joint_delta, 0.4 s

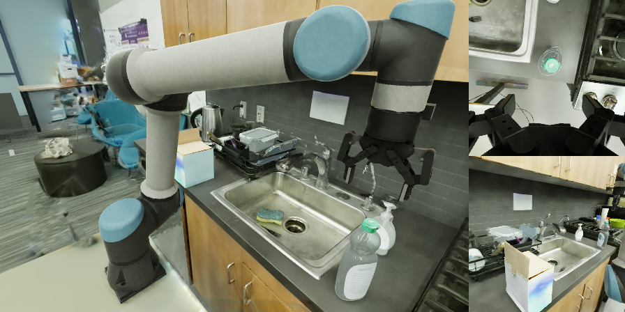R joints -249 -77 69 -82 -90 -73, 331 -498 455, 0 -1 -100, 6 -100 1, 85. Camera -130 -598 695, 62 67 -41, 73 -68 0

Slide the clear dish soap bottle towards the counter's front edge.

done
